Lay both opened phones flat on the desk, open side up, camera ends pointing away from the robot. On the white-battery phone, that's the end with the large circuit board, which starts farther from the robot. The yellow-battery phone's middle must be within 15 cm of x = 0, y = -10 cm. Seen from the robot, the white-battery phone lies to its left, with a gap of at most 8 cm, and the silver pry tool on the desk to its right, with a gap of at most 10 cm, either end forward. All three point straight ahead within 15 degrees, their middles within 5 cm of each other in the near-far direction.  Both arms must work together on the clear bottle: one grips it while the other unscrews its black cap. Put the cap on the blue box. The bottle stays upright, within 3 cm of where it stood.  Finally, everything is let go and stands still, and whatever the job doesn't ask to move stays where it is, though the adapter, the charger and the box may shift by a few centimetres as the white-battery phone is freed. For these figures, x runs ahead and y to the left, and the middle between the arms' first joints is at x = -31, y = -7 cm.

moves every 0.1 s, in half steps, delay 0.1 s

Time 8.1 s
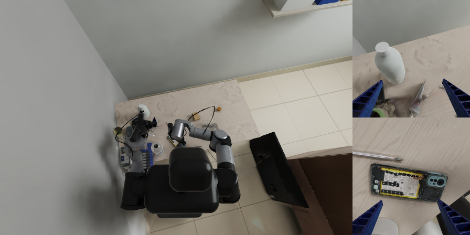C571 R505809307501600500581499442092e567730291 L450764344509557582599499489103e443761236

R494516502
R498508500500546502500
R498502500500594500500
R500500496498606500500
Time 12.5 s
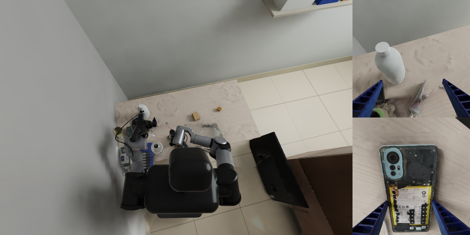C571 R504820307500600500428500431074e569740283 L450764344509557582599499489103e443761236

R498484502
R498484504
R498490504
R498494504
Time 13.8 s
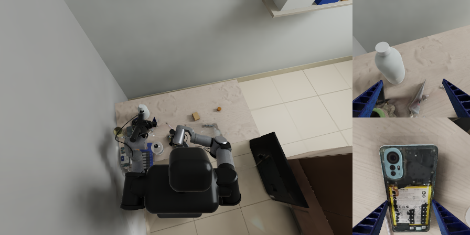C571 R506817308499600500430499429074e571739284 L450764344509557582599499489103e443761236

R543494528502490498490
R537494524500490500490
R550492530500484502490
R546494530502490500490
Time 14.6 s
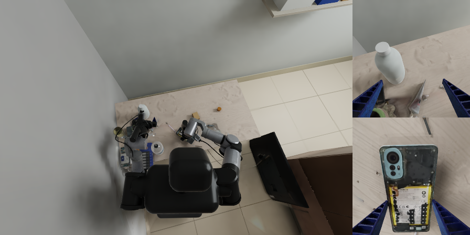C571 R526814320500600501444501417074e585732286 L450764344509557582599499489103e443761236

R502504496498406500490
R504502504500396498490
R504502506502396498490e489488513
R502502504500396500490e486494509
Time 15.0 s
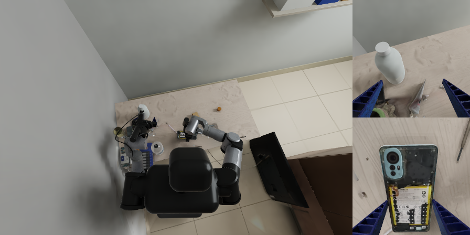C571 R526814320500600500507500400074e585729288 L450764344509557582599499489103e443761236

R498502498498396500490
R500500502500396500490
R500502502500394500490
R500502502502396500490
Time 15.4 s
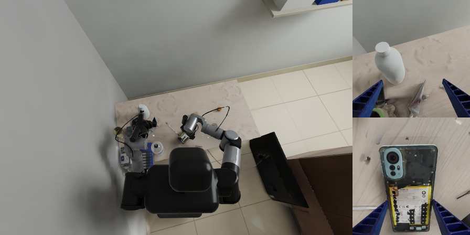C571 R526814320500600499584500446074e581726291 L450764344509557582599499489103e443761236

R498502500502396500490e480498507
R500516500500434500490e482510499
R498528498498474500490
R504532498500482498490
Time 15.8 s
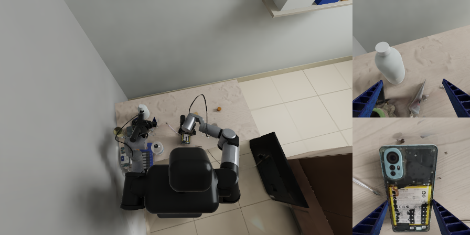C571 R526816320499600500600501494074e578726292 L450764344509557582599499489103e443761236

R500528496500482500490
R502520496498490500490
R502514496
R500508496500500500514
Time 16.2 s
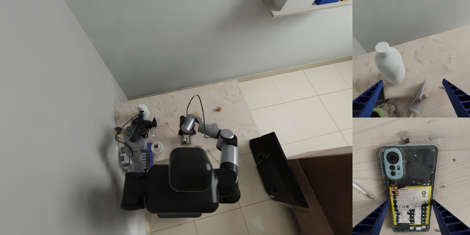C571 R526820320500600500600500502074e577727292 L450764344509557582599499489103e443761236

R500504496500500500513
R500494496500500500509
R502484496
R500468498
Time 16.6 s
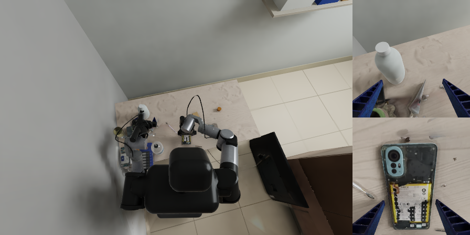C571 R526818320500600500600500502085e577726292 L450764344509557582599499489103e443761236

R500458502
R500474502500452500481
R500494500500406500481
R473498511506432502469e476502503
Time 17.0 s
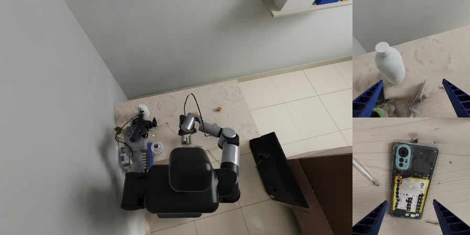C571 R527813320500600500593500537068e577723294 L450764344509557582599499489103e443761236

R445490525510470505478e466508502
R435488525510482509489
R461494518506488506500
R459500520506488506480
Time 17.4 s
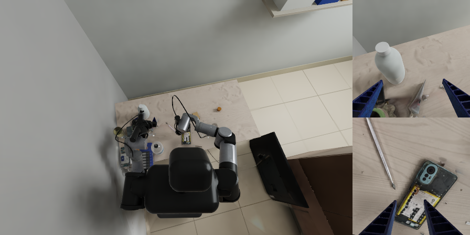C571 R516811325495600506585501552047e571723295 L450764344509557582599499489103e443761236

R445504529510482507480
R439504529512480507489
R465504518508490504500
R473510513506492504500
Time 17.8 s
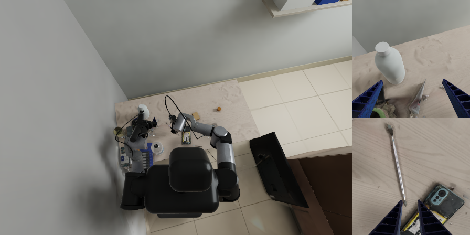C571 R506811330489599512579501561027e565724295 L450764344509557582599499489103e443761236

R471514516506490504500
R471512514504490504500
R477510513504492504500
R482508509504494502500
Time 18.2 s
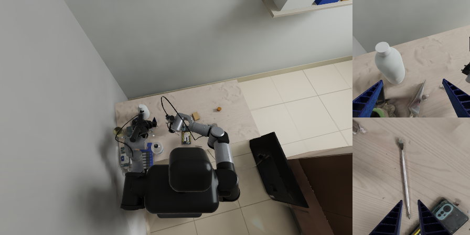C571 R500813333485598515575501567027e562724295 L450764344509557582599499489103e443761236

R486508505
R488506507502496502500
R488506507
R490506505502496500500
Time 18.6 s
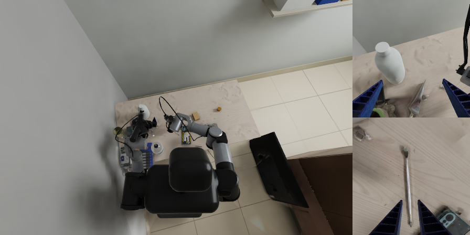C571 R497814335484597516573501568027e559724295 L450764344509557582599499489103e443761236

R488506505502496502500
R490506505502496502500
R496506502
R498504498
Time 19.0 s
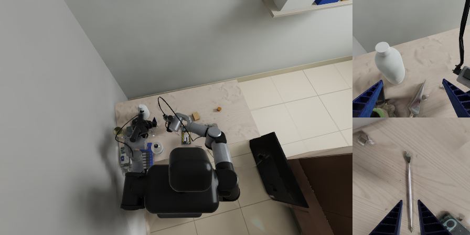C571 R495814335482597517571501570027e558725295 L450764344509557582599499489103e443761236

hold
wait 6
L487516489496496502500e497500490
L450558456484486509500e494500462
L407604413471476518500e490498426
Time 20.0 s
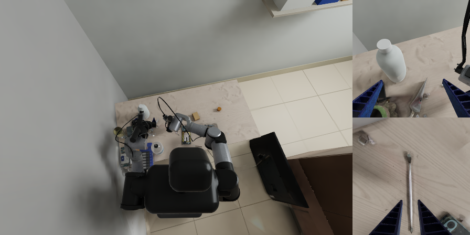C571 R495814335482597517571501570027e558725295 L445769340504560580600501494103e442761231

L377630366459468522500e487490401
L365630329453464526500e488480386
L368610310453466528500e492470384
L386584314457472528500e497464394
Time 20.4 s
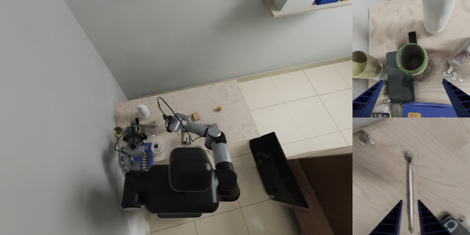C571 R495814335482597517571501570027e558725294 L418795307473580554596522515103e440757212

L414552344465478524500e500466418
L451526400479486513500e499476450
L482508461492496504500e499490480
L498500492
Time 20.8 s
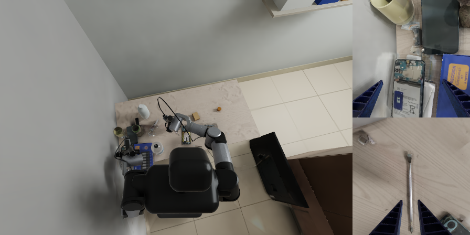C571 R495814335482597517571501570027e558725294 L406802285459584536591536521103e440753199

L500498502
hold
hold
L498504502500500500483
L496508506498500500483
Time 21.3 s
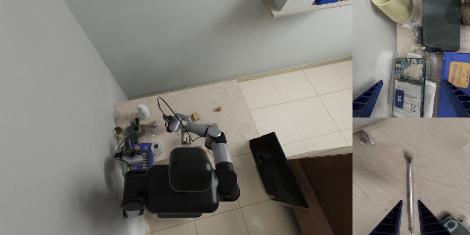C571 R495814335482597517571501570027e558725294 L406802286459584537591536520096e439752199

L494510506498500500490e458494508
L494510506e448490507
L496512504496500500500
L496512504
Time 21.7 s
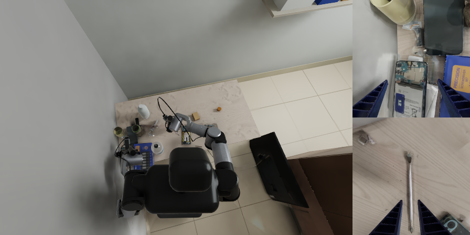C571 R495814335482597517571501570027e558725294 L404804287459584535591536520087e433751200

L496510506
L494510506498500500500e470494510
L494510508e467494512
L496510506496502502500
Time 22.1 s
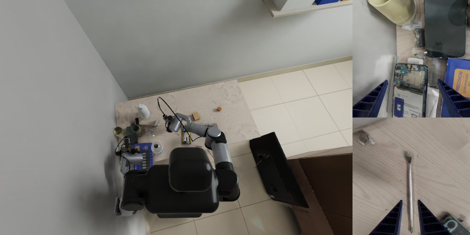C571 R495814335482597517571501570027e558725294 L403806288458584535591537520087e430751202

L498512506
L496508504
L494508500498500500494
L494508500498500500494
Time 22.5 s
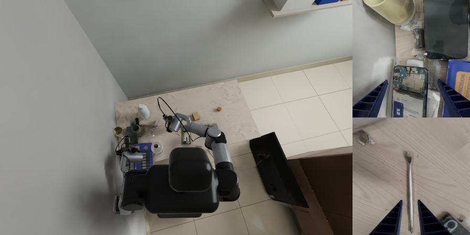C571 R495814335482597517571501570027e558725294 L403807289458585533591537519084e429751204

L492510502
L492510502498500500500e484496507
L492510500e484496507
L494512500496500500500
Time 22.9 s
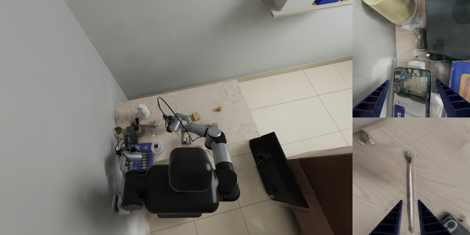C571 R495814335482597517571501570027e558725294 L401809289458585533591538519081e427751205

L494512498
L494512500
L494510500498502500500
L496504498
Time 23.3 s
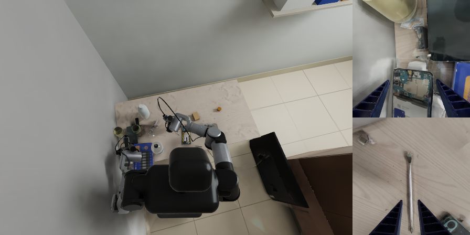C571 R495814335482597517571501570027e558725294 L400811289458585531591538518081e426751206

hold
hold
hold
R500506502 L498506500
R500510502 L496510500500498498500
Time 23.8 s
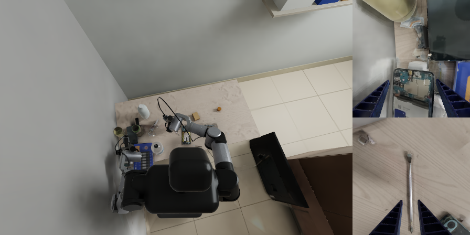C571 R495815335482597517571501570027e558725294 L400812290458585532591538517081e426751206

R502512502 L496512500
R502508500 L496506502
R502508500 L498506500
R500510502 L498508500
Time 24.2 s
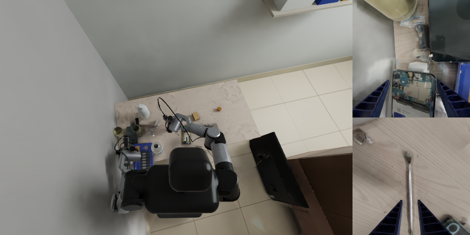C571 R495817335482597517571501570027e557726294 L399813290459586531591537518081e426751206

R500512502 L498510498
R502508500 L498508498
R502508500 L500504498500500496500
R502510502502498498500 L504502498500502492500
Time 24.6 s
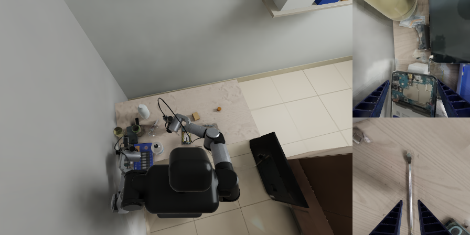C571 R495819336482597517571501570027e556726293 L399815290460586531592536518081e426751206

R502512502 L502500498500502492500
R500508500
R502508500 L502498502502500494500
R502508500e496492504 L506498502501502490500
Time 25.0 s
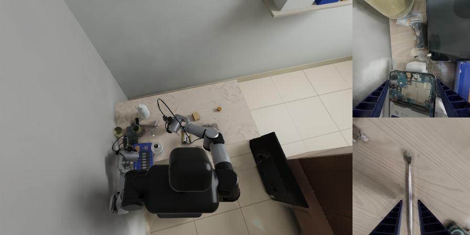C571 R495820336483597518571500571027e555727293 L400815289465588531594531517081e424750205

R502506500500500500474e498490506 L500496500502502494479
R504500506500500500474 L498498500502500498479
R506500504500500498488 L502500500500500500489
R506498504500500498495 L502500500500500500490
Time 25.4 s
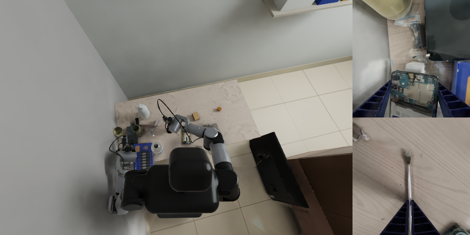C571 R495821335482597517570501571006e555726293 L400814290468589532595528517071e424749205

R504500504500500498495 L500500500500500500490
R504500504500500500495 L500500500500500500490
R502494502 L504496500
R502490500 L504490502504500500490
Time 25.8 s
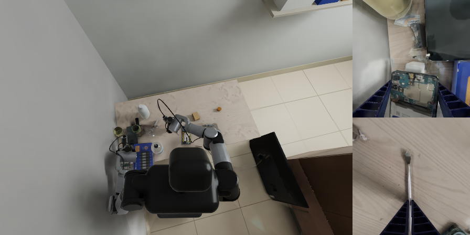C571 R495821336482597517570500571006e555726294 L400814289468589532595528516071e424749205

R498488500 L504488504
R498490502 L502492500
R498488502 L500490502502500502490
R498488502 L502488502504500502490
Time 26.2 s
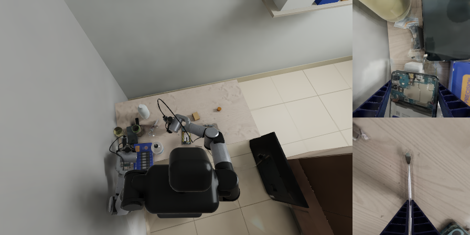C571 R496820335483597517570500571006e556725294 L401812290468588534595528517071e424749204

R498486504 L504488502
R498488502 L502490502502498502490
R498492502 L500494502
R498494502
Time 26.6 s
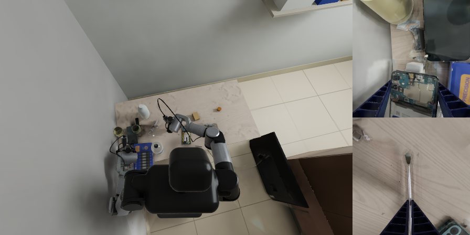C571 R495818335482597517570500571006e556725294 L401811290467587535594529518071e424749203

R498494504
R498496504
hold
hold
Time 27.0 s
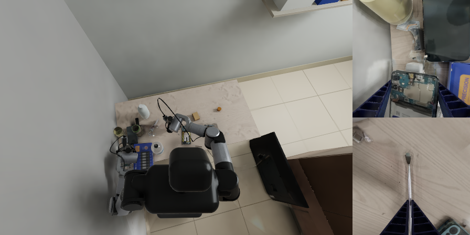C571 R495818336482597517570500571006e558724295 L401810290467587535594529518071e425749204

hold
R526492495500510500495 L513476513504496498490
R554484489500518500495 L523452527508492496490
R565484485500518498495 L528438537510492493490
R535492486500508500495 L515462521506496496490
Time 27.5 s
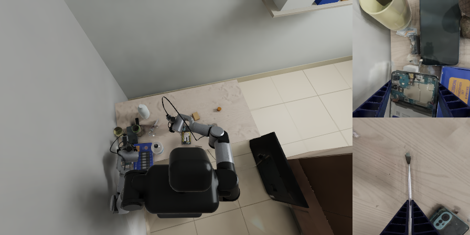C571 R504815335485597519578500563006e565723295 L405803294468587537594525523071e425751207

R535496488500508500495 L519464525506498498490
R553496485500516500495 L528456531504496496490
R567494485498520500495 L534446544508496496490
R537498486498510500495 L521468527506498496490
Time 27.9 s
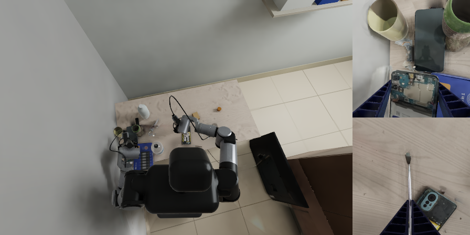C571 R514813332487597521584500554006e576723294 L410794300469587539594522527071e425754215

R537500488500510500495e535510486 L528476531504502498490
R551500485500516502495e549512479 L538474538502504498490
R567502485498520500495 L549468552506508496490e489504561
R537502488498512500495 L528480533504506498490e484496537
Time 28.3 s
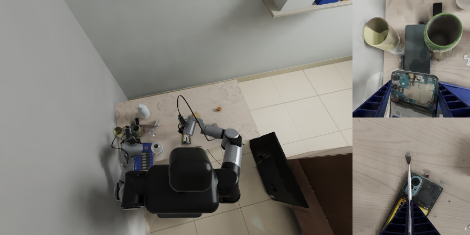C571 R525813331489597522589500545006e585723292 L418789307472586542595519526071e425755224

R537502488500512500495 L528488533502508500490
R553502487500516500495 L542488540500510498490
R567506485500518500495 L551484551502514498490
R537504488500512500495 L530492533500510498490
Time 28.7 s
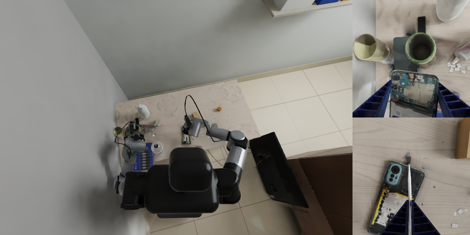C571 R535813329492597524594499535006e593723288 L425785316475586545597518519071e423755234

R537506486498512500495 L531494528498508498490
R551506487500516500495 L542490538498510500490e441460563
R567510487500520500495 L550486547498514500490
R537506488498512502495e527508475 L529492529498510500490
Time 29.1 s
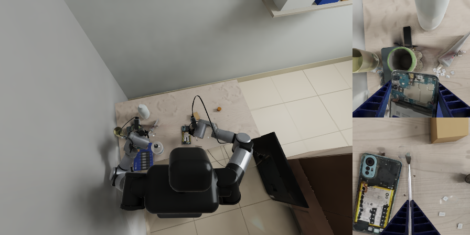C571 R545814327494597524597499524006e599723285 L434783323480587546598516512071e417749246

R512512493498512500495e505518486 L533490526496508500490
R498518496500516500495 L548486532492508500490e454430588
R500522496500518500495 L552480541492512502490e475430597
R502516496500512500495 L529488527494508502490
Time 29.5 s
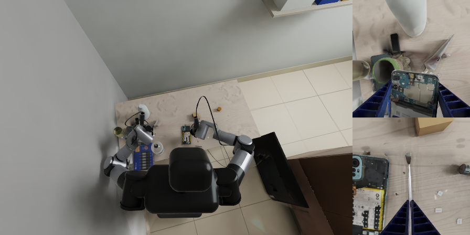C571 R547817326497597525599500514006e601725282 L443781329483589543599516505071e412740260

R502514496498512500495 L533486520492504500490
R502516498498518500495 L549482522484504501490e508430586
R502516498500520500495 L558472531484506503490e521420595
R502510496500512500495 L531482522492502502490
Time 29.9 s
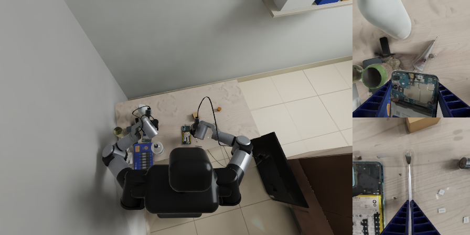C571 R547819327499597525600500502006e599727282 L453777333485592535599516500071e414730274

R502508496 L537500516494500500490
R500508498 L555514515490498499490e542482542
R500510496 L567512519490500497490e548474548
R500506496 L533504514
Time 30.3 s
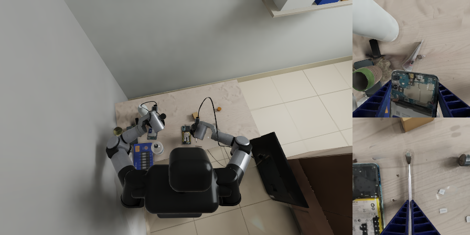C571 R547820327500597525600500500006e598728281 L464778337486594530599515499071e421725284

R500504496498500500517 L530522508500498498490
R500504496500500500517 L543540510502494496490
R500502498500500500512 L554548507500496494490e529496517
R500502496 L528530507e509478516
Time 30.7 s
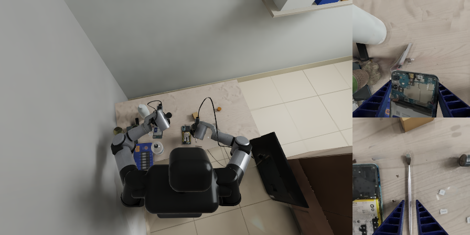C571 R547820326500597525600500500021e598728281 L473784339489595530599512501071e427725287

L520532507502498498490
L532548508506494496490
R500500498 L544560504504494494490
L524536501
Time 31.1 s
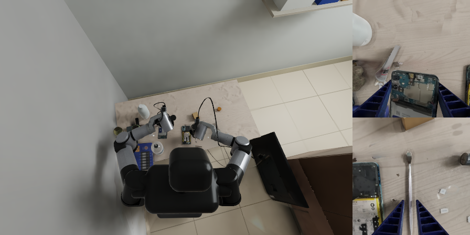C571 R547820326500597524600500500021e598728281 L480793340491594533600509504071e431726288

R500494500 L520536503504496496490e510506501
R500488500 L532550508508494494490e520514497
R502484502 L538562504506496496490
R498486504 L522540501
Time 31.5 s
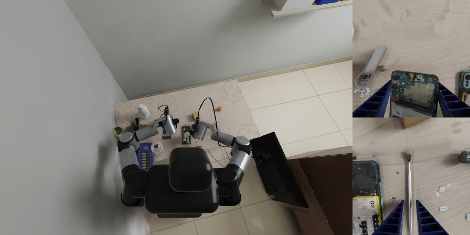C571 R547819325500597524600500501021e599728281 L487802342493593537600504507071e435730287

R498482504 L520540501502496496490
R500474504 L530550508506494494490
R500470506 L538562500506494494490
R498480506 L520538501504496498490
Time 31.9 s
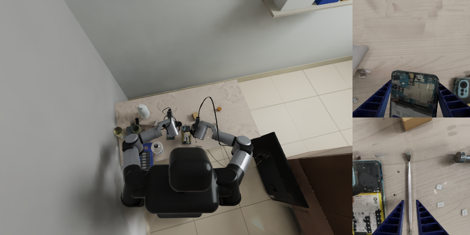C571 R547815325500597524600500500021e601726281 L494811343496591541599500510071e440734285

R476484491503490514509 L504534494
R457482476503482528509 L496538494
R452484466504480532513 L497538490
R452484468504480532509e538506458 L496528498
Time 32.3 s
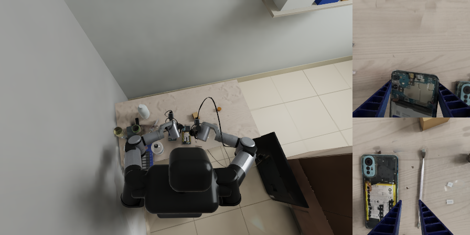C571 R540812322482595525598516511034e606725277 L495818341495591541599500510071e443737284

R448482467506478532513e532508458 L498518500
R450482468508480532509 L496514500
R448482467509478528513 L498506500500500500522
R450482466511476525509 L498500500500500500522
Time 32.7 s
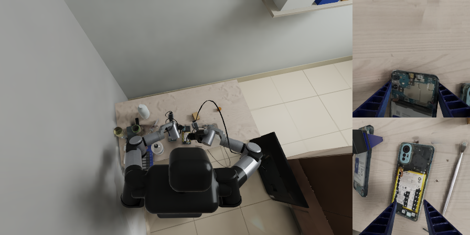C571 R530809316460588525590534526048e612725270 L495820342495591541599500511074e444738283

R446482465515474525513 L498498498498500500515
R450486464517476523509 L498496498
R450486462519476521513 L498484500
R452486464521476519509 L498474502
